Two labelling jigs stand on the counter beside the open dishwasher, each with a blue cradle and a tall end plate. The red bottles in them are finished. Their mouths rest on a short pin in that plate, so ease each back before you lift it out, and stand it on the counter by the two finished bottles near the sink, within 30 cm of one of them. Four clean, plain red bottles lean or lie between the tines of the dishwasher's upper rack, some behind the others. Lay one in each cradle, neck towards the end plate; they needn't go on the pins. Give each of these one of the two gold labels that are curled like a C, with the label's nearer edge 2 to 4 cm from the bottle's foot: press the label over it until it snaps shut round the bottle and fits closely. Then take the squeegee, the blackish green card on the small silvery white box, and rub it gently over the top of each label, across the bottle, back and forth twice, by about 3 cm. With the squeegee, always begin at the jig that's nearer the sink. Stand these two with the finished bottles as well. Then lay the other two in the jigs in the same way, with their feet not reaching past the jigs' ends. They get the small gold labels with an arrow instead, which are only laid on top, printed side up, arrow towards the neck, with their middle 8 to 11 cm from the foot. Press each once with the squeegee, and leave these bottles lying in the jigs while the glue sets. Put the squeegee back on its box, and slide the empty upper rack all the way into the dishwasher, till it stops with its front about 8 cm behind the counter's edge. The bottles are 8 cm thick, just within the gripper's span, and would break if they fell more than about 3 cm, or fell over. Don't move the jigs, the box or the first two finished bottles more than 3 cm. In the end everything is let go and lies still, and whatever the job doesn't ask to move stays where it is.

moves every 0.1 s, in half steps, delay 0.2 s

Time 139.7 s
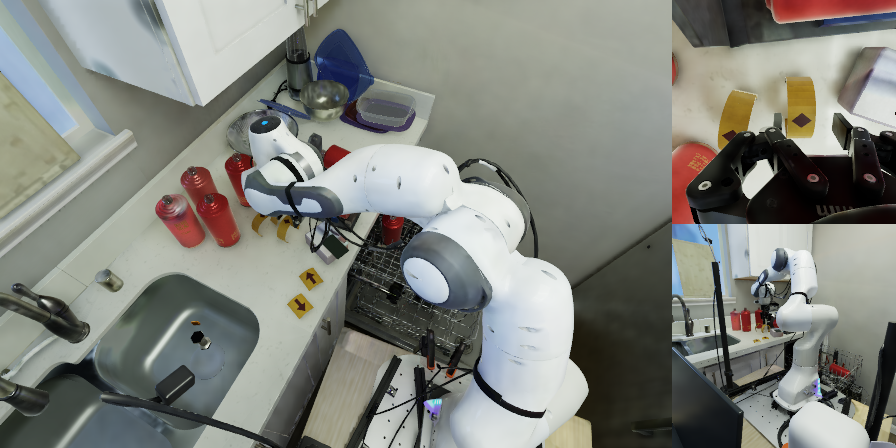C556 R467698391501600499586498449056e548596311

R492506505
R492506505
R494506504
R497504503
hold
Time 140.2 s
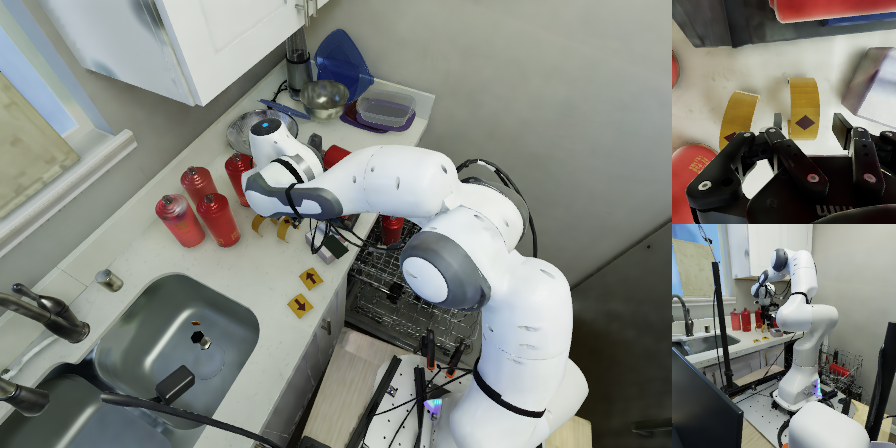C556 R466699391500600500586499449056e548597312

hold
hold
hold
R500500500500500500460
R500498500500500500460
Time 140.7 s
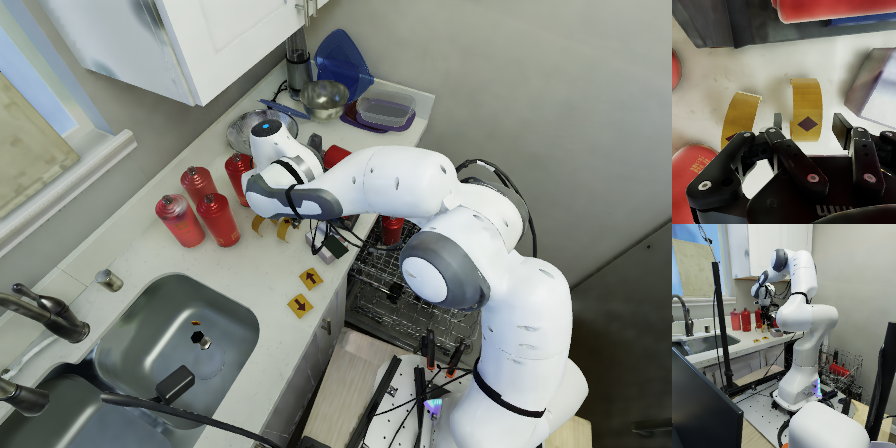C556 R466700392500600500586500449056e548597312

R500498500500500500460
R500498500500500500460
R500498500500500500467
R500498500500500500470
R500484500500500500471
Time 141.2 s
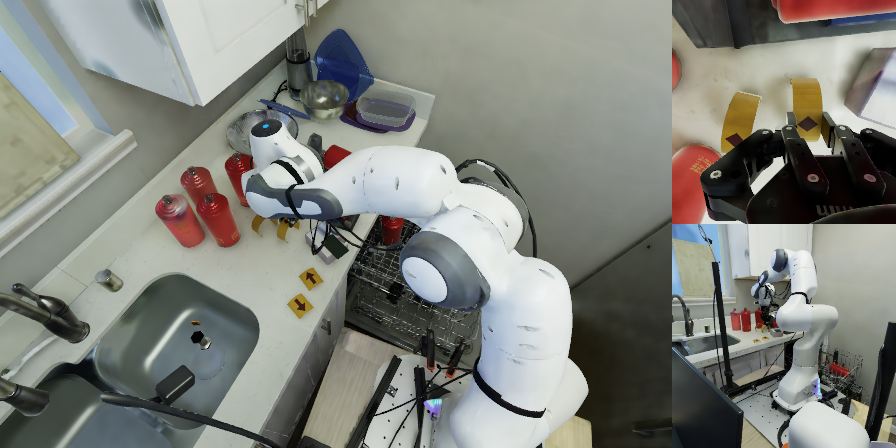C556 R466700392500600500586500449030e548597312

R500470500500500500471
R500454500
R501442498
R528412500499496497490
R554386499500494496490
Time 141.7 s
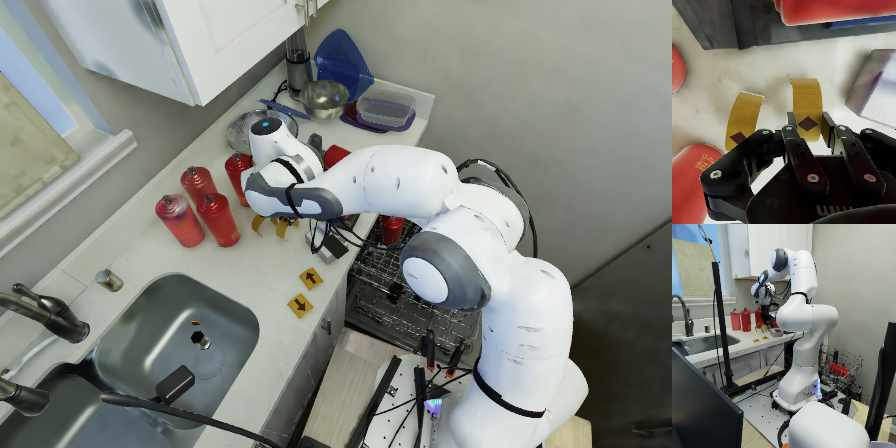C556 R465698393499600501586502449030e548596311

R586380504502488494490
R612384507504484495490
R619406506501482496490
R620430499500484496490
R603448491497484497490
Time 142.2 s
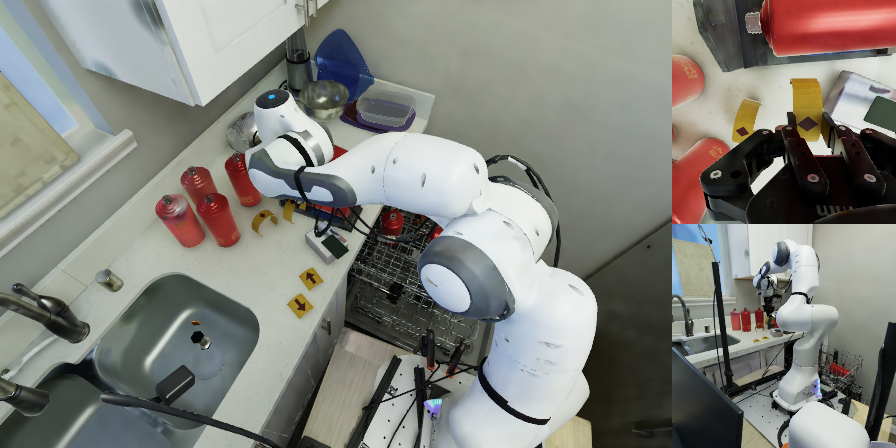C556 R472682396500600506587503451030e553591306

R595464497494488498490
R590472504492490499490
R588478511491490501490
R565484503491492501490
R549494505489494502490
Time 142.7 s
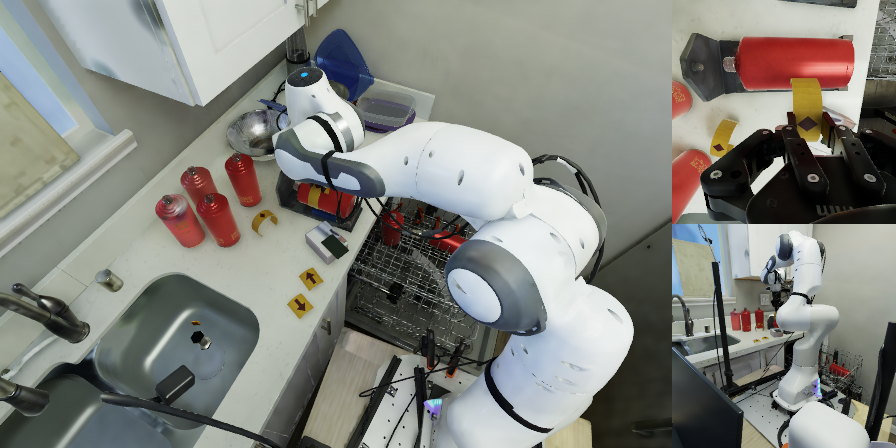C556 R492671402502600510590503456030e560585300

R537502505486496503490
R530506507485498505490
R526508512485498505490
R519508511486496503490
R513506511488496504490
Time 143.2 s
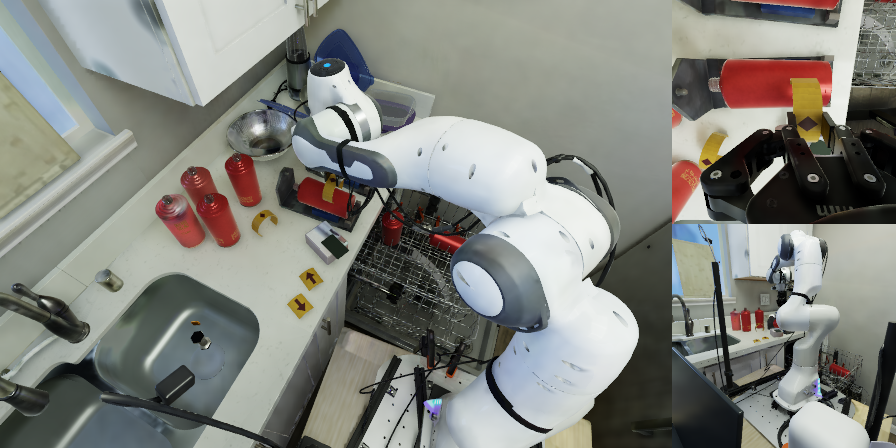C556 R501671407501600508590502456030e562585301

R507504511488496504490
R505502510487496506490
R505500510487496506490
R507500511487496506490
R504500506488494504490
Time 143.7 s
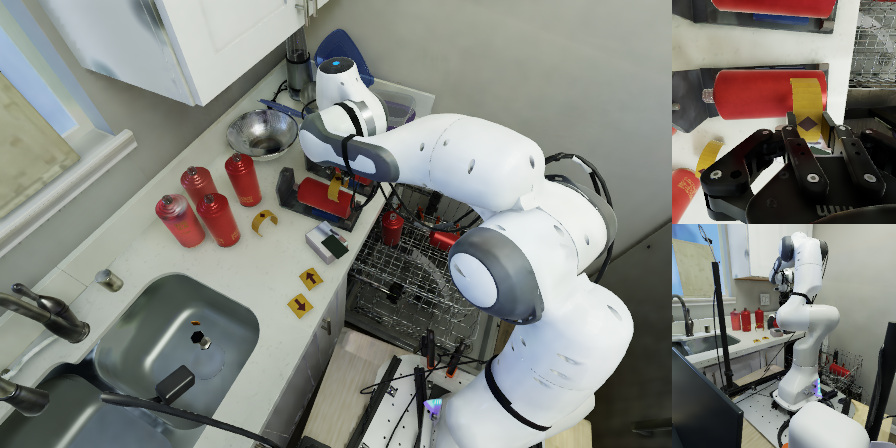C556 R504673410501600506589502454030e563586303

R499498502490494505490
R496498499490494505490
R495496496490494505490
R496496494490494503490
R496496494490494503490
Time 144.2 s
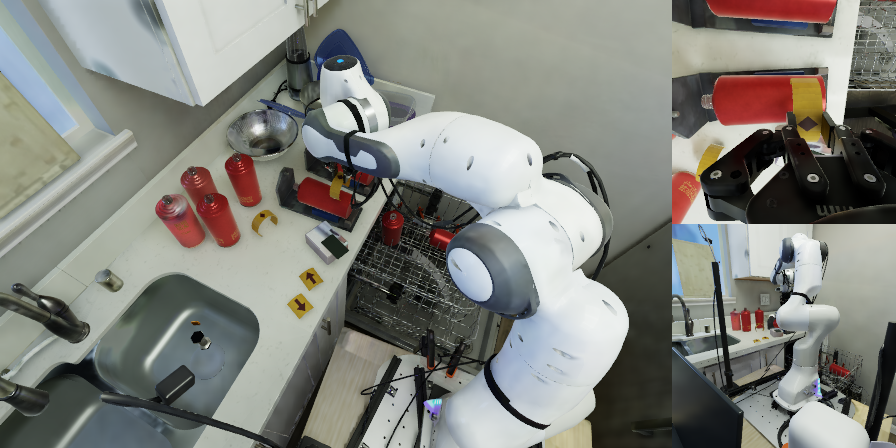C556 R506674412500600505589502454030e563587305

R497496497492496504490
R496498499495498502490
hold
R496500499
R496500499
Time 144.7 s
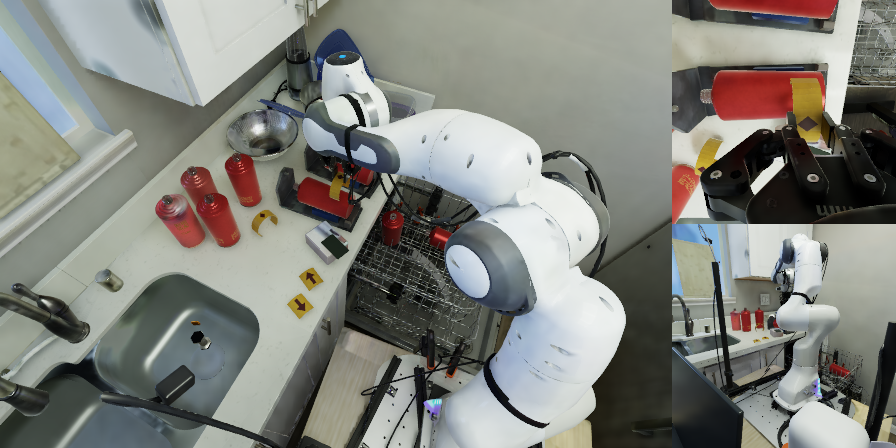C556 R505673411499600501590501456030e563587306

hold
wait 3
R502508501499500502490
R502516501497500503490
R502524501494498504490
R501530503494498504490
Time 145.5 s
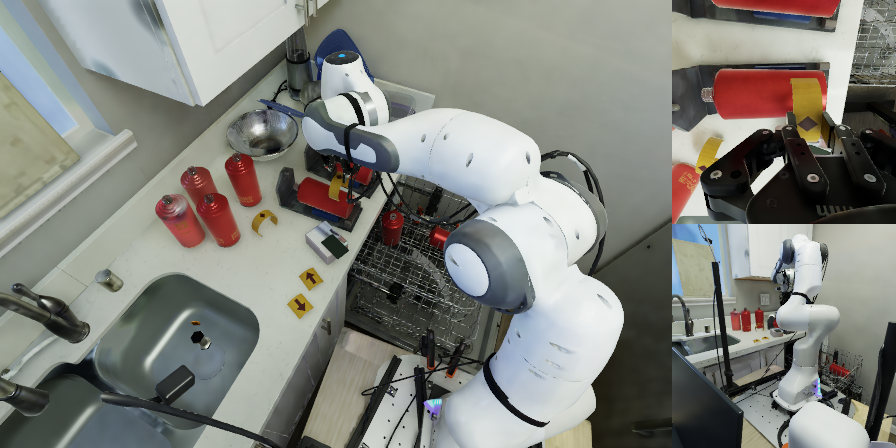C556 R505673411499600500590501456030e563588307

R499534502495498502490
R497536503
R495538502
R494540504
R494544504
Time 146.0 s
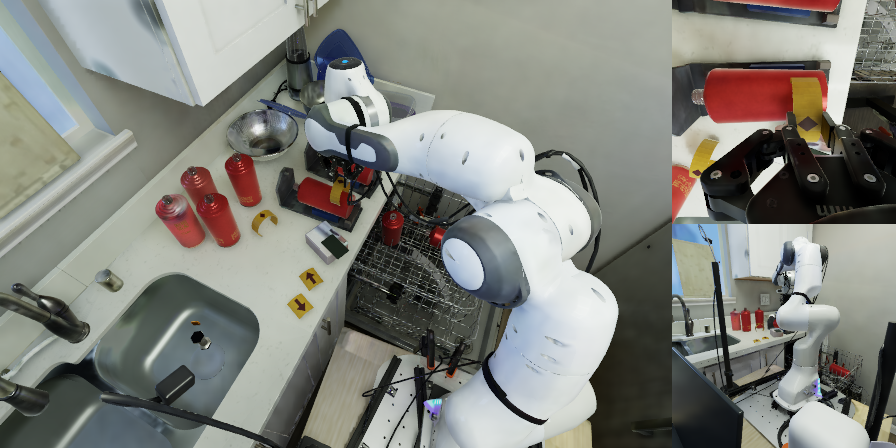C556 R506678411498600496590500456030e563589309

R496548505
R496550505
R497546503505498504490
R499540504506498502490
R499528502506498502490
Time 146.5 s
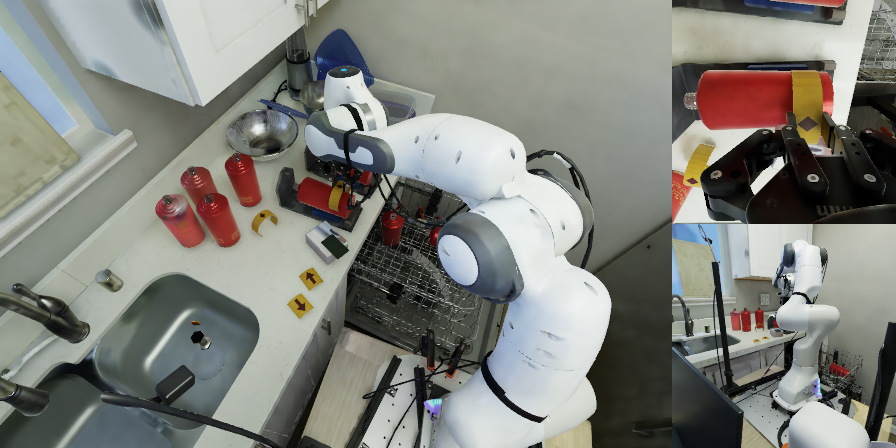C556 R505684411498600495590500456030e562591311

R499526502506498502490
R499526502506500502490
R499528502506500502490
R500530500
R500524500
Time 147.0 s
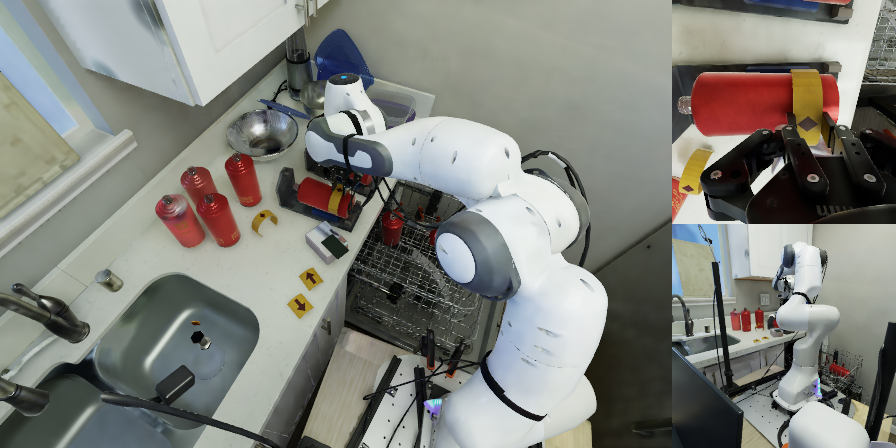C556 R505687411497600495590500456030e562592312

R502518501506500502490
R501512503506500502490
R501510503506500502490
R501508503506500502490
R501508503506500502490
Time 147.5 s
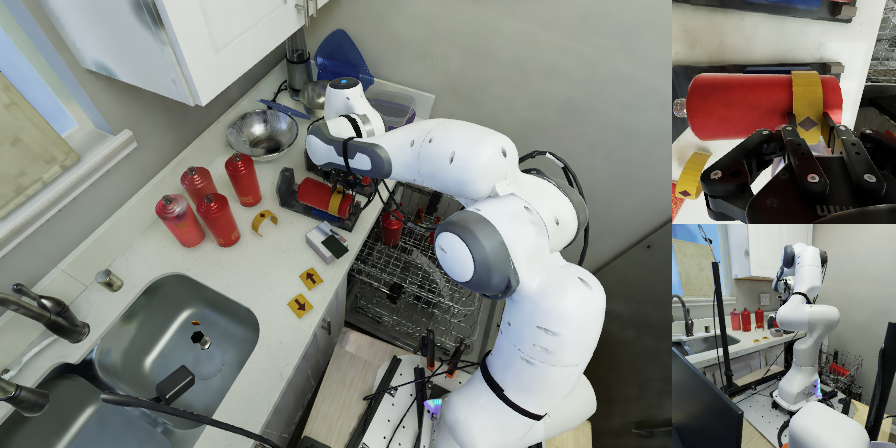C556 R505690411497600494590500456030e562592312

R500508500
R501506496
R504506495
R505506493
R505504493
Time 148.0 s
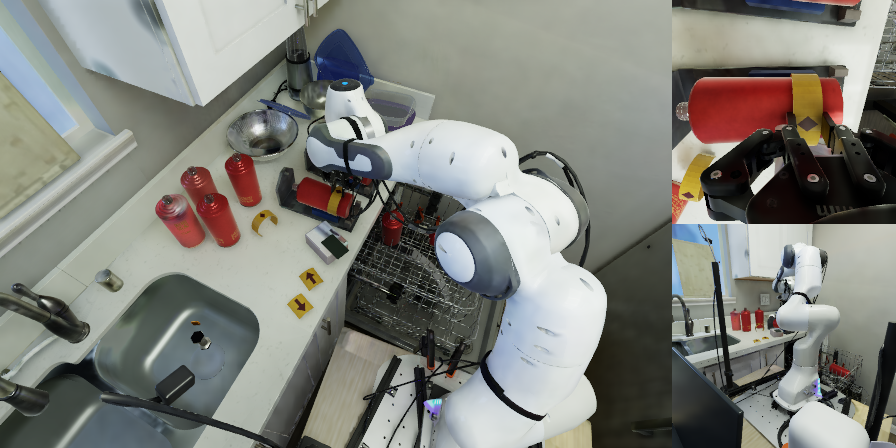C556 R504690412496600497590502456030e562592312

R505504493
R505504493
R505504493
R505504493499498497520
R505504493499498497520
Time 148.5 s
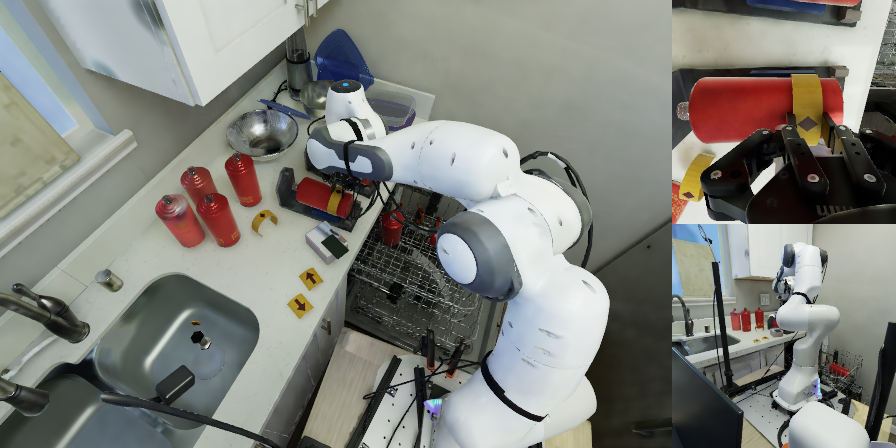C556 R504690412496600498590503456030e562591311

R504504495499498497520
R501504496498500499514
R497464501498500499514
R496426500498500499510
R495390502498500499510
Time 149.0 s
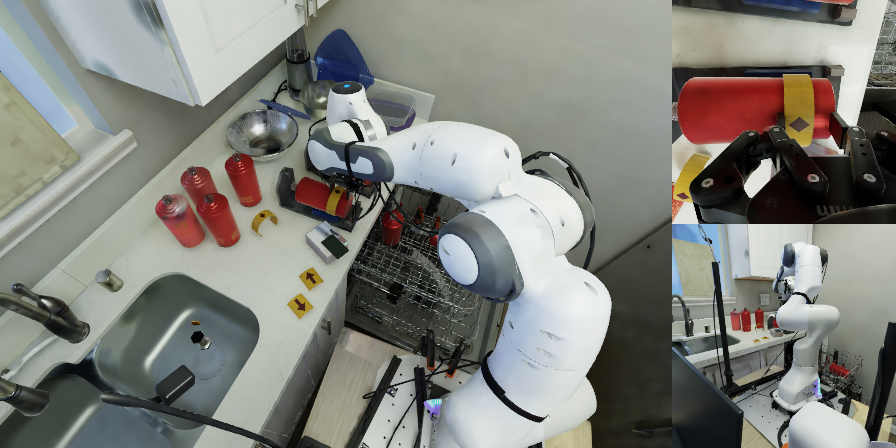C556 R506691411496600497590502457050e562591311

R493358506
R490378509
R486412508
R486448508
R486470508
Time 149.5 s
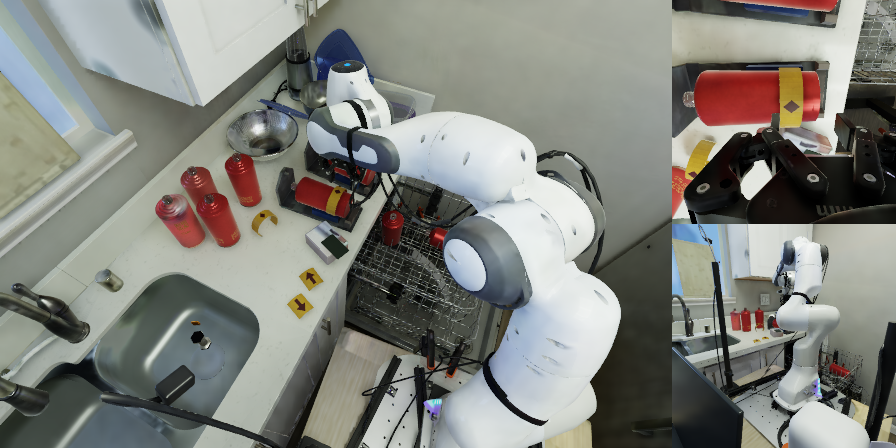C556 R507678411497600497590501456060e563589308

R486474508
R486474510
R488476510
R490480511
R492490510
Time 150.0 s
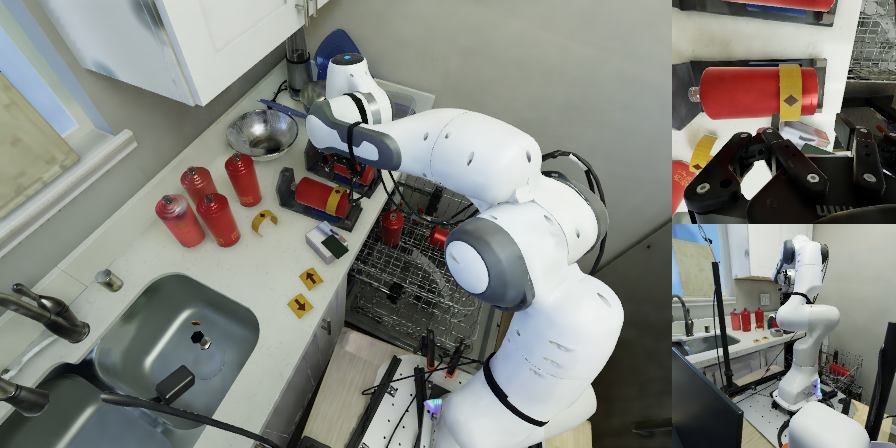C556 R506674410497600496590501457060e563588307

R495498509
R496504505
R499504502
hold
hold
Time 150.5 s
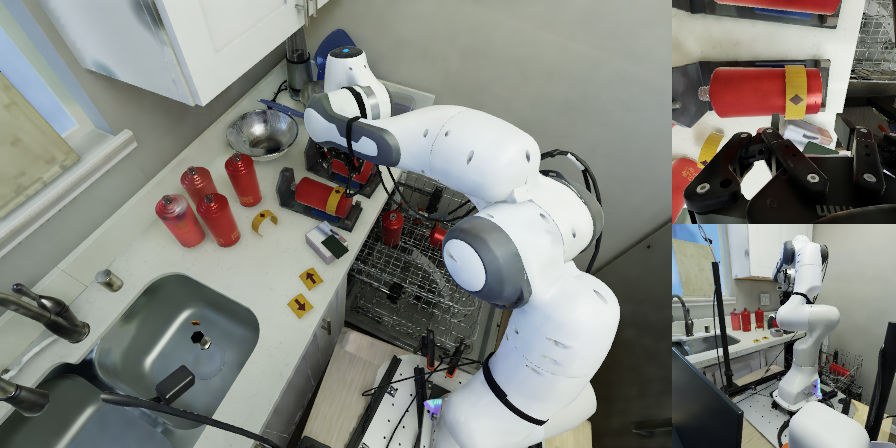C556 R505672412496600497590502457060e563589308

hold
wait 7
R499512497502500501460
R496526499502500501460
R494540498502500501460
R494550500502500501460
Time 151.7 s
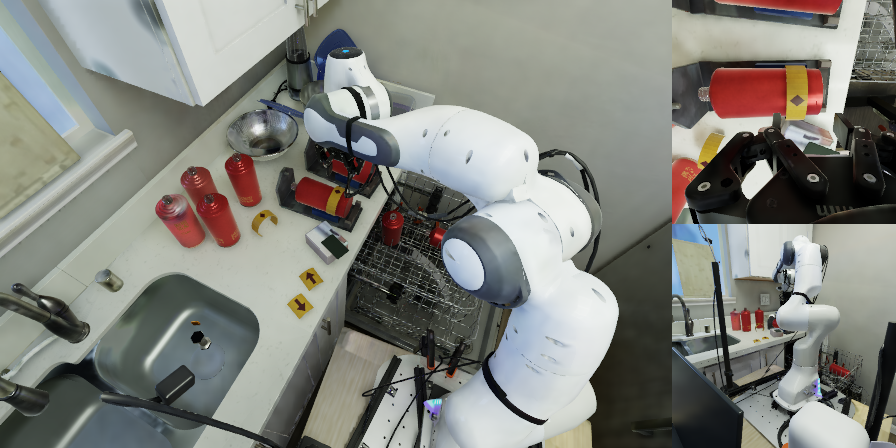C556 R505673412496600496590502457058e563589309

R490556505504500501463
R488560508504500501473
R490558511504500501483
R492554510504500501494
R494548511
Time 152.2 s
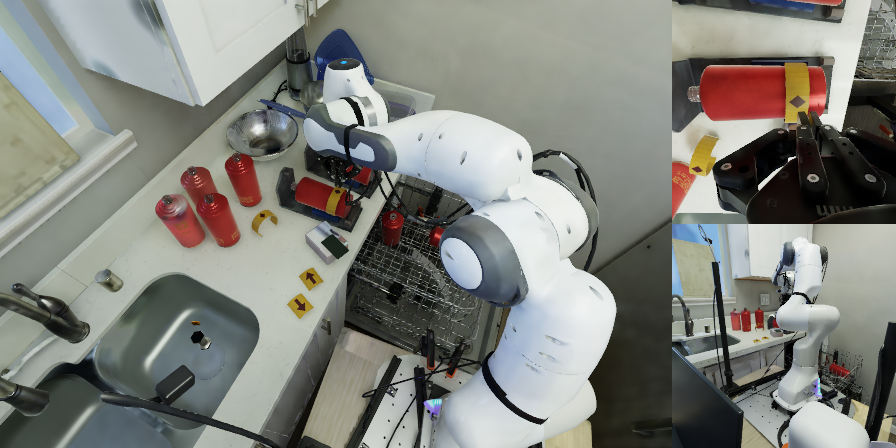C556 R504679410497600495590501457003e562590309

R496544511506502500500
R496538511506502500500
R496536511506502500500
R498534512506502500500
R498534512506502500500
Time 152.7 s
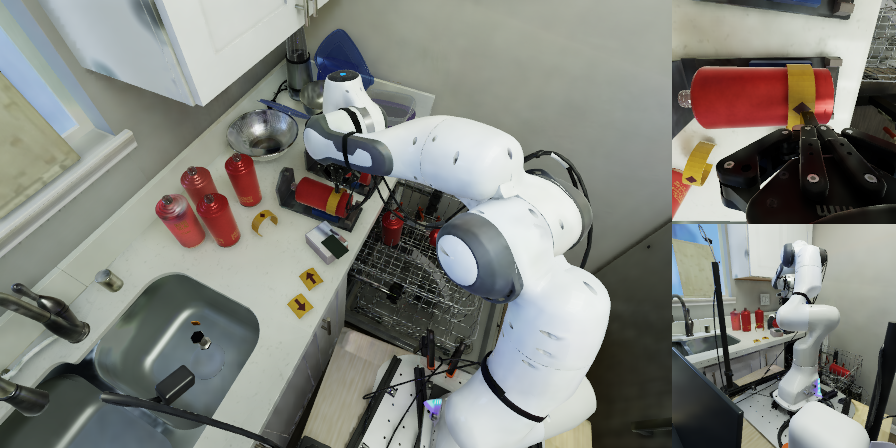C556 R504685410497600494590501457000e562591311

R498532512506502500500
R498526512506502500500
R500520513506502500500
R500516511506502500500
R500516511506502500500
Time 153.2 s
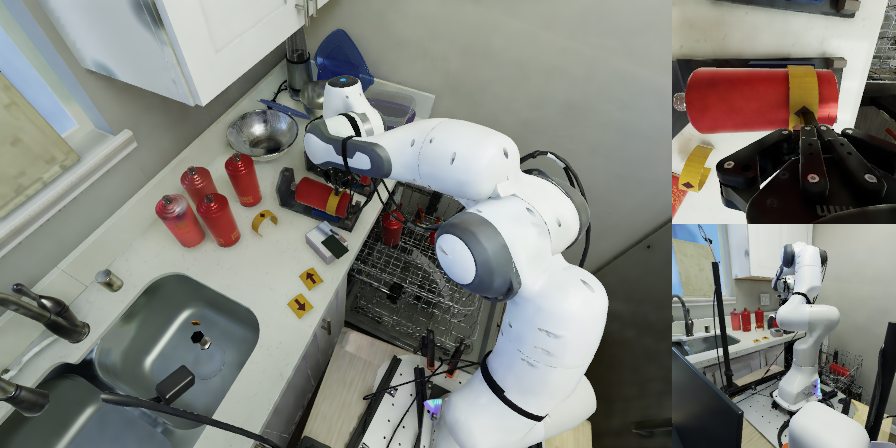C556 R503688410496600494590501457000e562591312

R501514509
R502510507
R505508504
R505508504
R504508501
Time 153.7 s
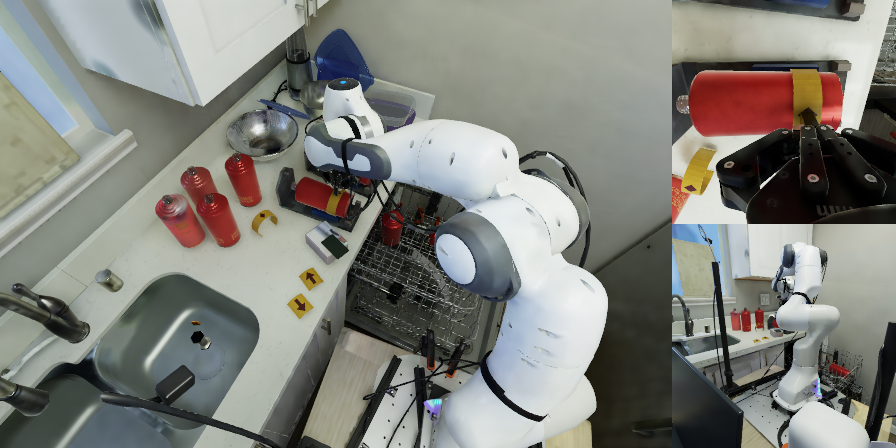C556 R503689411495600496590503457000e562591312

R504508501
R504508500
R504508500
R504508500
R504508500
R504508500
R504508500
R504474500499500497540
R504438500499500497540
R503404499499500497540
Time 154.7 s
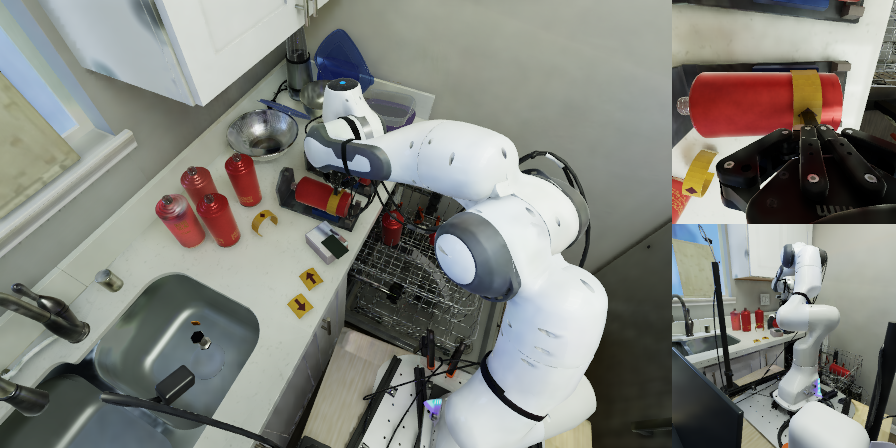C556 R503689412496600497590503457000e561591312

R502374494498500499540
R503392491496500499538
R503422486496500499528
R502456484494500500519
R500476483492500499509
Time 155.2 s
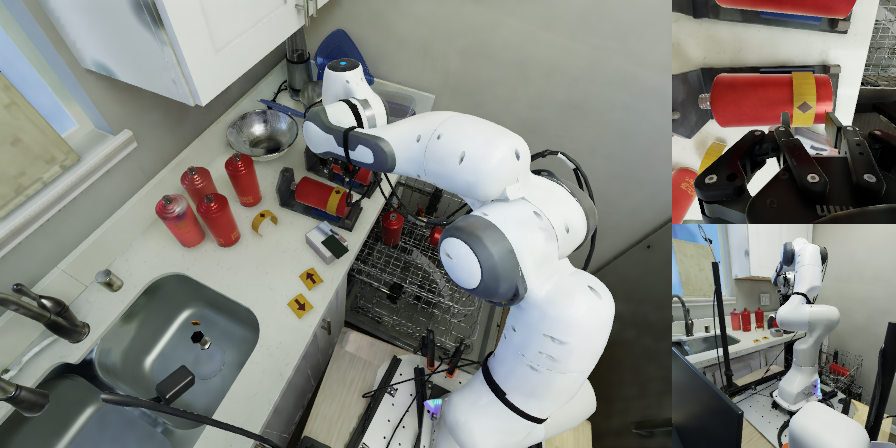C556 R503678414496600500590503457041e562590309

R500482483492500499500
R499482485492500499500
R496482488494500500500
R495486492
R494492493
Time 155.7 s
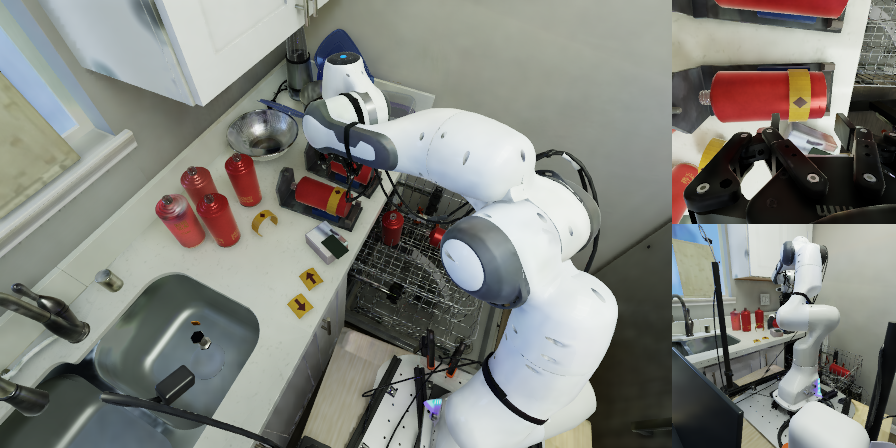C556 R504674413497600499590502456060e562589308

R495498496
R497502497
hold
hold
hold
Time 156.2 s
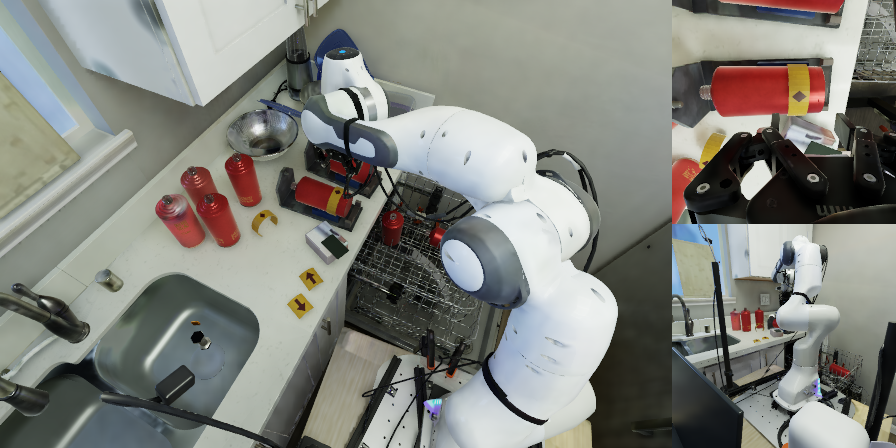C556 R504673412497600497590502456060e562589308

hold
R485506499502502501500e496502500
R444514494505508504500e481506499
R387526484511518506500e458510497
R329538473515528510500e436516493
R288546458521534512500e418520485
R275548445522538515500e410522477
R288544439522536517500e415520471
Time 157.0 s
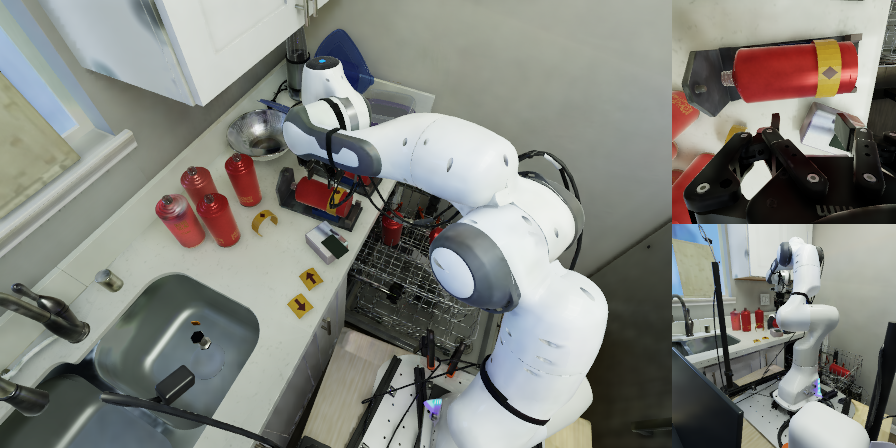C556 R487675407493600500585506448060e557590307

R325534444517532517500e428516469
R383522463514524514500e451512476
R441512491509516510500e476506485
R482504513508510507500
R502500522507506505500
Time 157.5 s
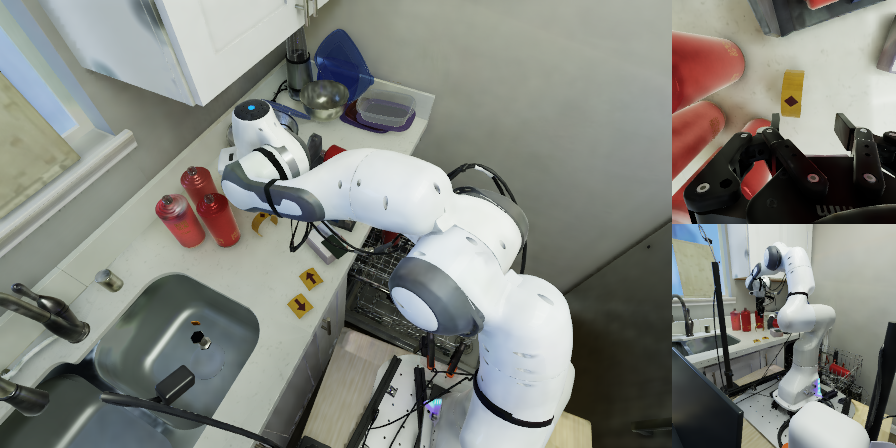C556 R452682393487599510574517435060e543594303

R505500521505504504500
R501502515505502504500
R498502512505502504500
R499504508
R501506503
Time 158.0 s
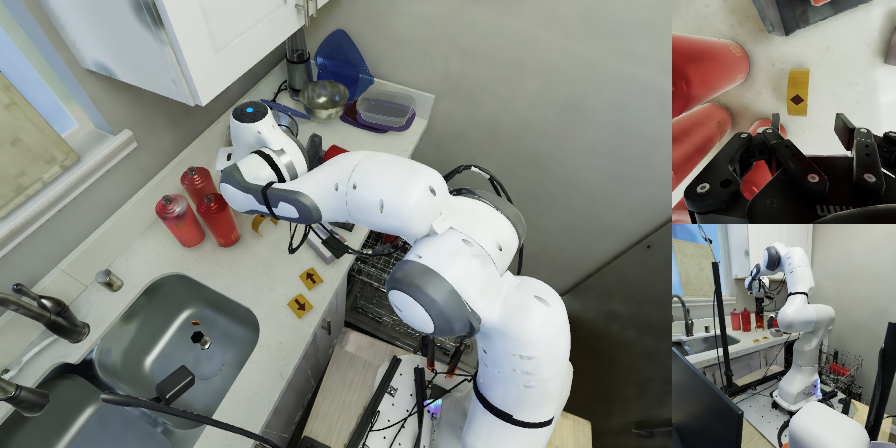C556 R449682394485598513571519432060e542594303

R501504498
hold
hold
hold
hold
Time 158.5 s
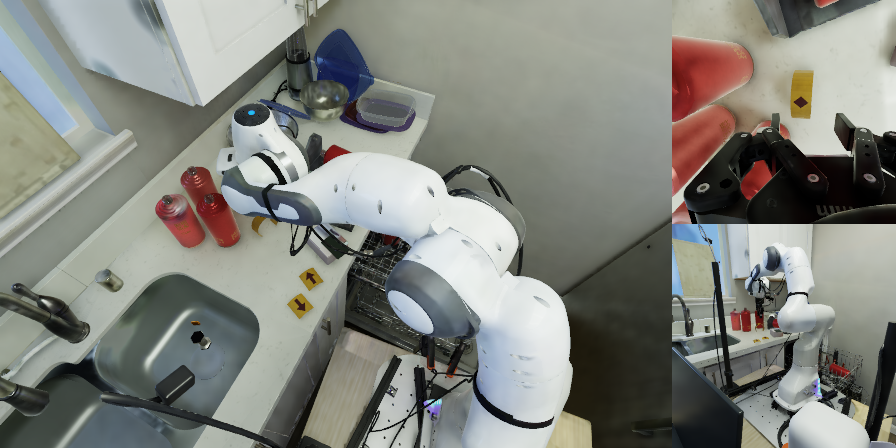C556 R449683395484598514571521432060e542594302

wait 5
R499514502496500494500
R496530505491500490500
R493548508487500484500
R489558513485500482500
R482562519485500484500
R481558523487500484500
R482546521490500488500
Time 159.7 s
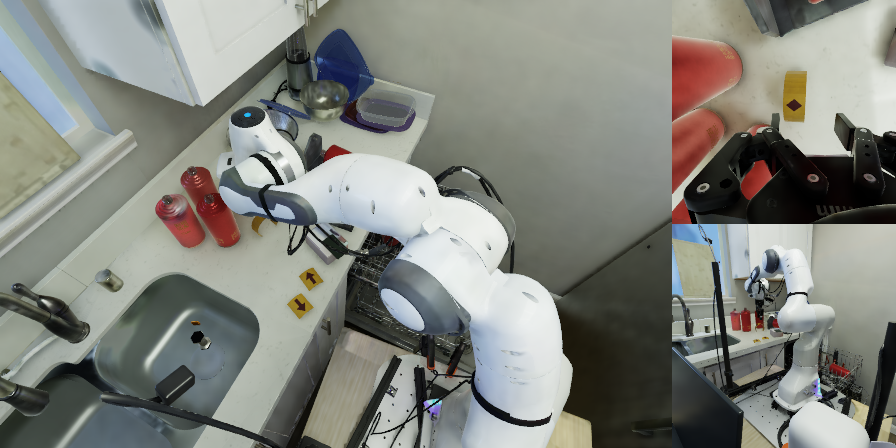C556 R450687394489599510571515432060e540596304

R484536520491500490500
R487530517494500493500
R493526514496500494500
R493524512496500494500
R496524511495500496500
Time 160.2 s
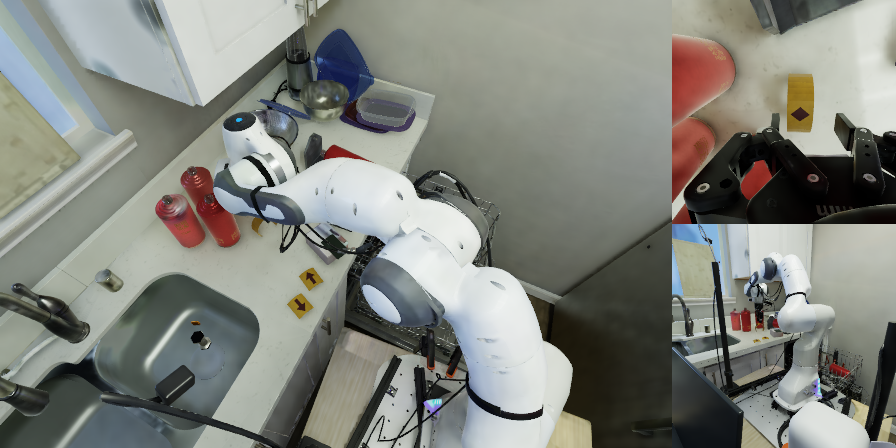C556 R448695396494600505572508431060e535603309

R496524511
R497522509
R497518509
R496512511
R496510511
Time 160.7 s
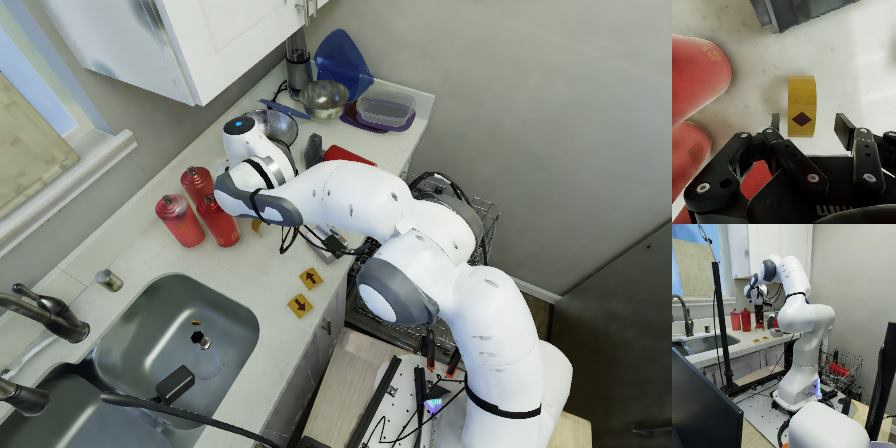C556 R448698396495600505572507431060e533605310

R496508511
R494508511
R497506509
R497504508
R498500506
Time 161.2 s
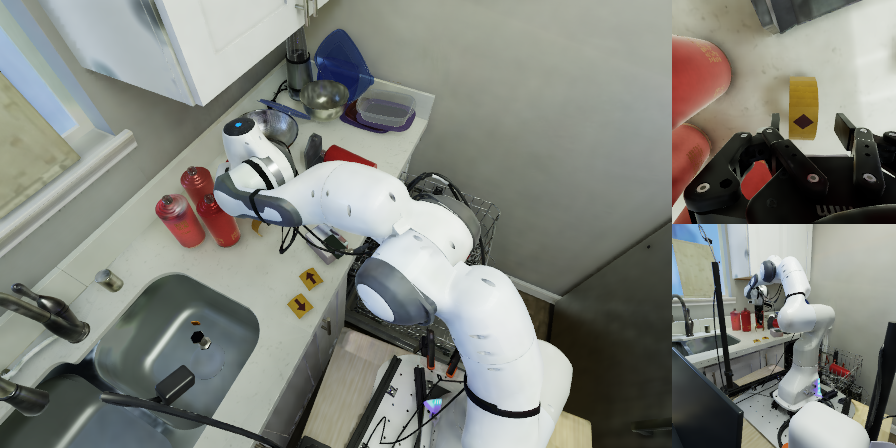C556 R448700396496600504572506431060e533606310

hold
R498496499
R500496496
R500498496
R500500496
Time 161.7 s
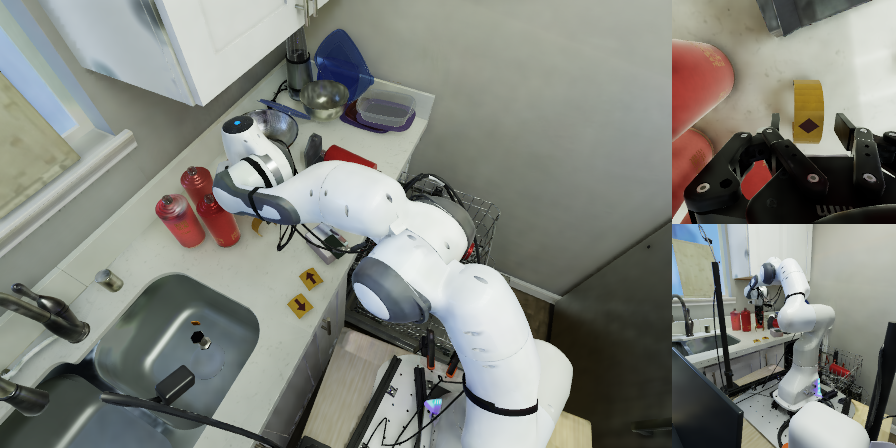C556 R447700398496600504572505431060e532608312

R501500496
R501500496
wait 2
R503500497500500500460
R503500497500500500460
R503500497501500498460
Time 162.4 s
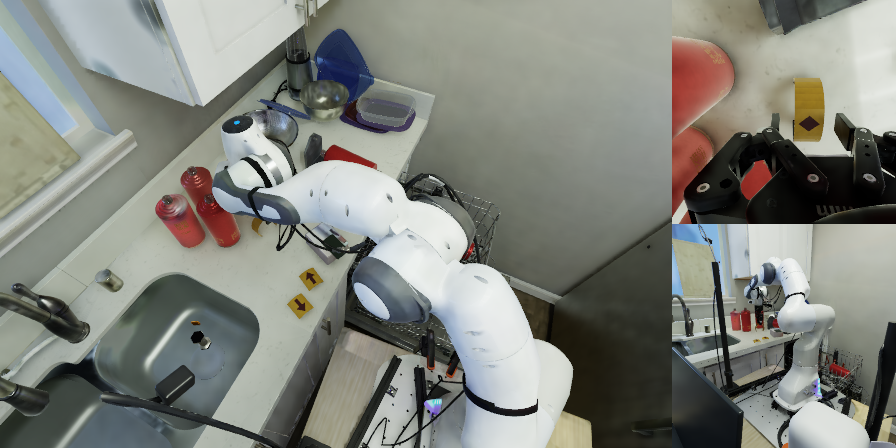C556 R447700397496600503572505431058e532608312

R503500497501500498460
R503500497501500498464
R503500499500500500471
R503492499500500500471
R503484499500500500471
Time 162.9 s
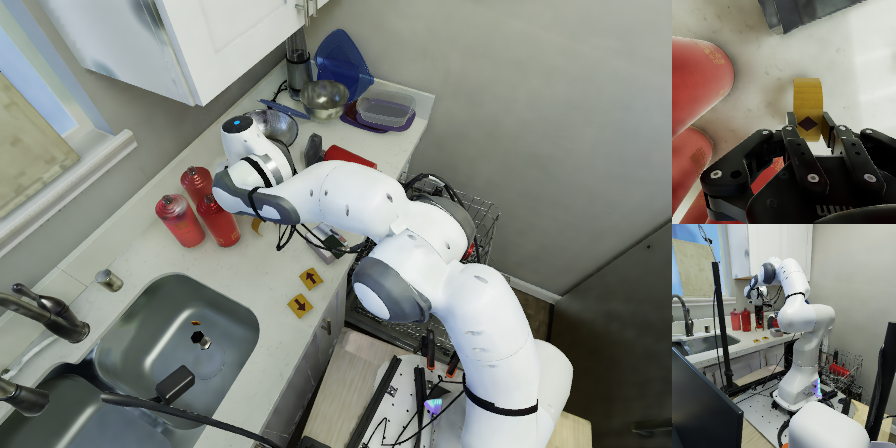C556 R447700397496600503572505431029e532608312

R516474485
R532464471
R552450453
R566438437
R580416440503498499490
R590400448504496500490
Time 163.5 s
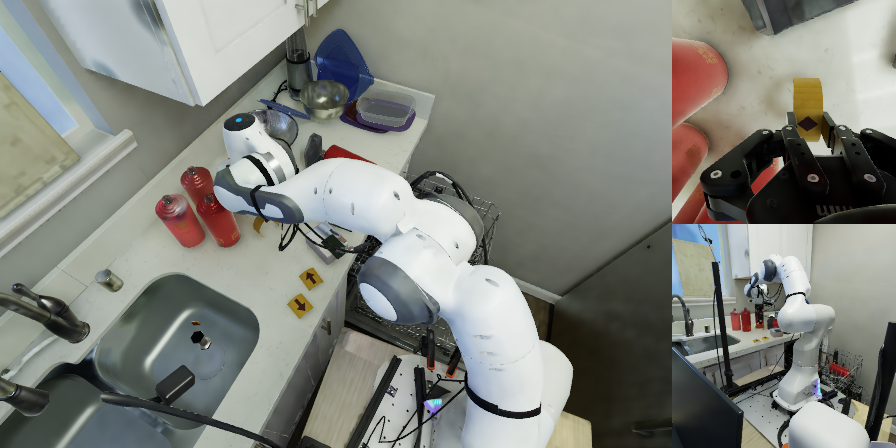C556 R449697395496600503572505431029e534605310

R594402482507492498490
R599410515510490497490
R608416548510486495490
R613418569510484495490
R603432572510486495490
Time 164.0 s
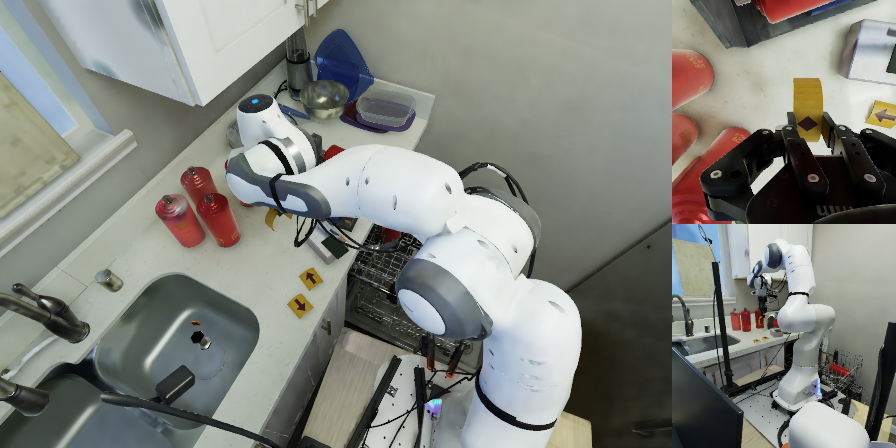C556 R461681389496600504574505433029e545592301

R591442570508488496490
R578452565508488496490
R555464548506490496490
R553470554506492496490
R554474561503492497490
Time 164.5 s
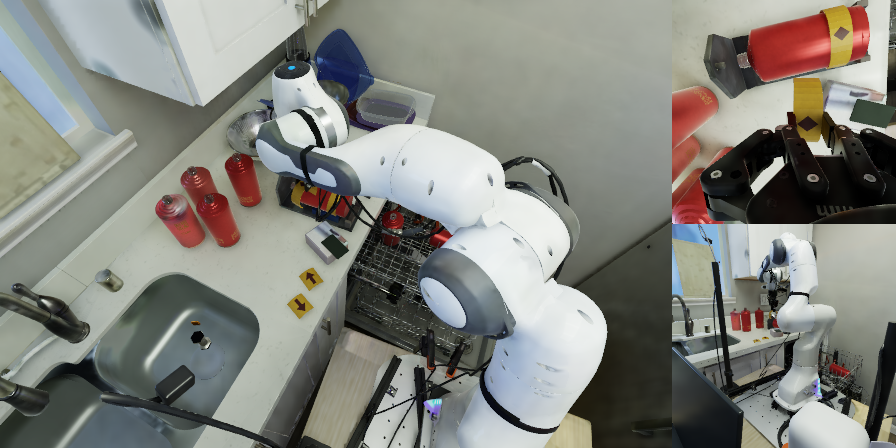C556 R480669401496600507579507439029e552588300

R565474571503492497490
R549478559503496497490
R547486564503496499490
R545496568
R549500576500496500490
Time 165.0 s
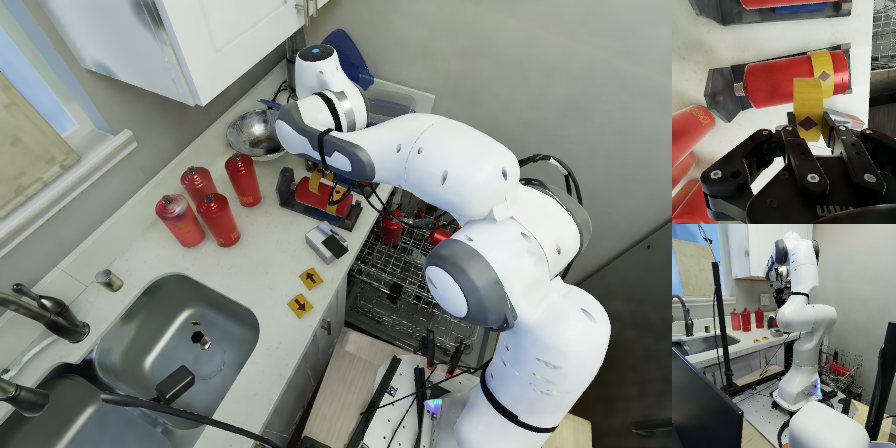C556 R492665411497600509582507443029e555588302

R554508584497496501490
R555512587497496503490
R554514590497496503490
R535510573
R535512573497498503490
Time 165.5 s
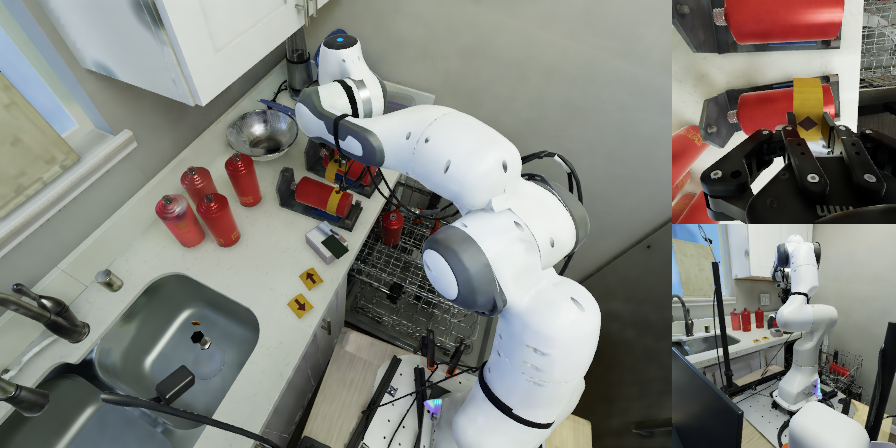C556 R504666421497600508584507445029e557590307

R536514575
R543516580497496503490
R539514574
R534512570
R526510563497498501490
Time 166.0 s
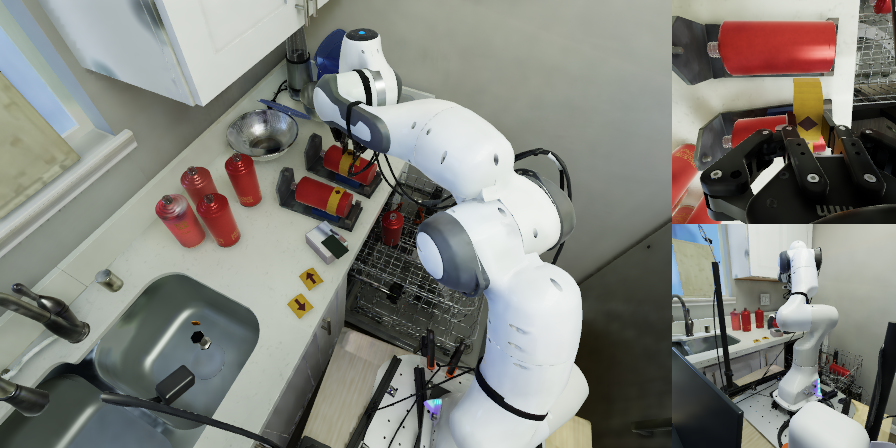C556 R514669431496600505584506447029e557595315

R522508557
R517506551
R514506548
R510506542
R508504537499498502490
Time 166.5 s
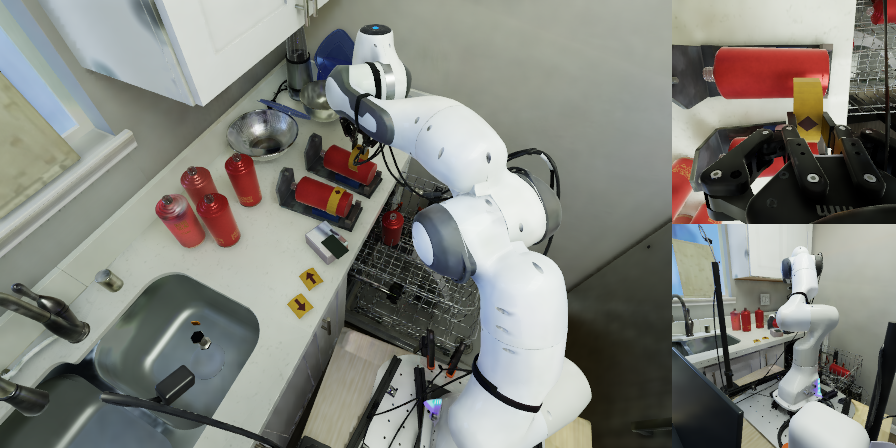C556 R521672439495600503585506447029e558601321

R506504534
R509504533
R509504533
R506504530
R502502524
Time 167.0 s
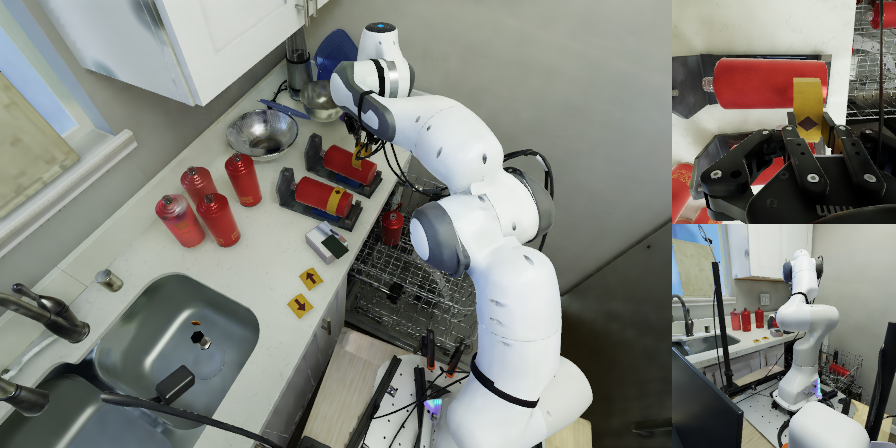C556 R523673442495600502585506448029e558604325

R497500520
R496500518
R494498517
R496500516
R497500514
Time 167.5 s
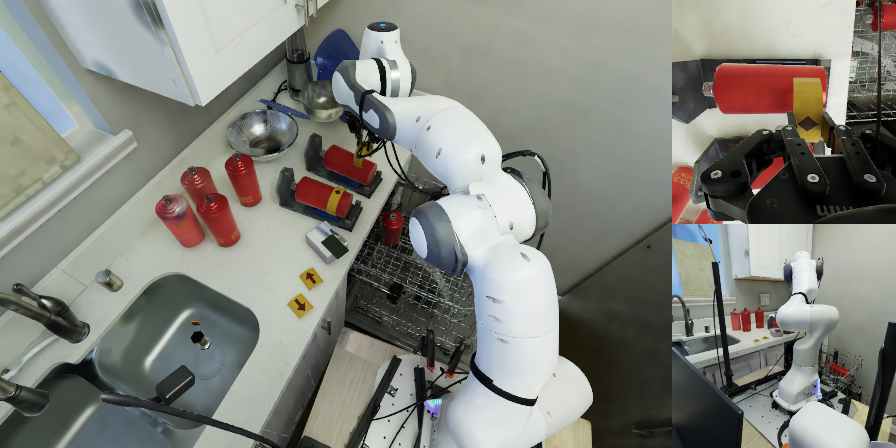C556 R524673444495600502585506448029e558605326

R500500511
R500500506
hold
hold
hold
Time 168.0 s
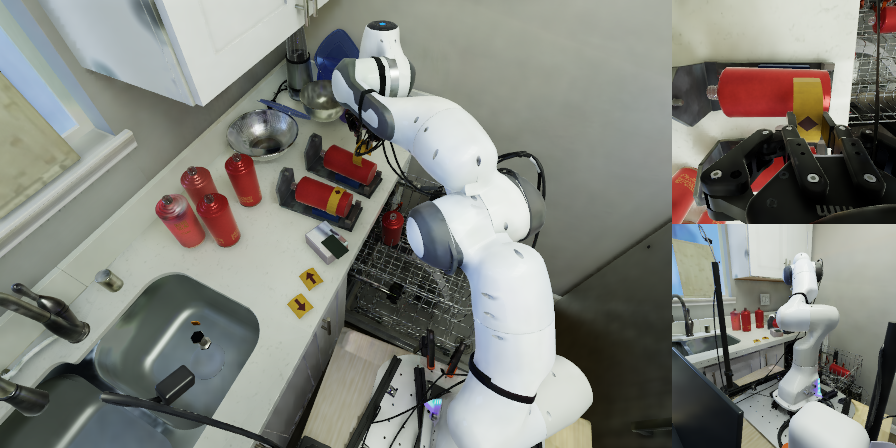C556 R524673446494600503585506448029e558608328

hold
hold
R501508498497500503490
R501518498496500505490
R504524501495498507490
R505530504493498506490
